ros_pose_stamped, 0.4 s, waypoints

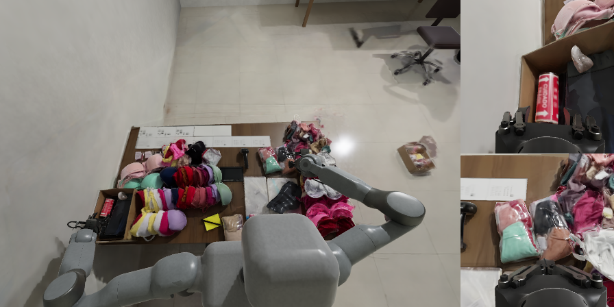R 534 -320 223, 42 0 -91, 0 -100 0, 0. L 297 815 142, 59 30 -75, -7 -91 -42, 58. Camera 40 55 1326, 47 -1 -88, -4 -100 -1
right_pose: {position: {x: 0.5344, y: -0.3204, z: 0.2228}, orientation: {x: 0.977, y: 0.000, z: 0.215, w: 0.000}}
right_gripper: {position: 0.0000}
left_pose: {position: {x: 0.2969, y: 0.8154, z: 0.1423}, orientation: {x: -0.929, y: 0.100, z: -0.299, w: 0.193}}
left_gripper: {position: 0.0580}

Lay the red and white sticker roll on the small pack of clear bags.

right_pose: {position: {x: 0.5346, y: -0.3202, z: 0.2228}, orientation: {x: 0.977, y: 0.000, z: 0.214, w: 0.000}}
left_pose: {position: {x: 0.3443, y: 0.8360, z: 0.0818}, orientation: {x: -0.938, y: 0.085, z: -0.295, w: 0.162}}
left_gripper: {position: 0.0585}
